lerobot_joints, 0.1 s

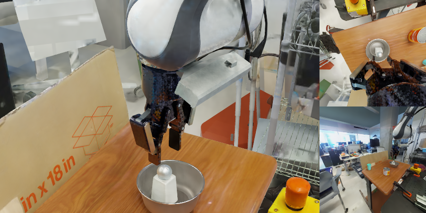R joints -8 21 -5 -129 3 149 -6, 532 -119 113, 1 0 -100, 15 99 0, 50. Camera 225 405 555, 45 -74 -51, -86 -52 0
{"j1.pos": -7.8, "j2.pos": 20.8, "j3.pos": -4.8, "j4.pos": -129.0, "j5.pos": 2.6, "j6.pos": 149.3, "j7.pos": -5.8, "grip.pos": 57}

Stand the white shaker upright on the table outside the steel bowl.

{"j1.pos": -8.0, "j2.pos": 25.0, "j3.pos": -4.4, "j4.pos": -128.6, "j5.pos": 3.2, "j6.pos": 153.0, "j7.pos": -6.1, "grip.pos": 57}
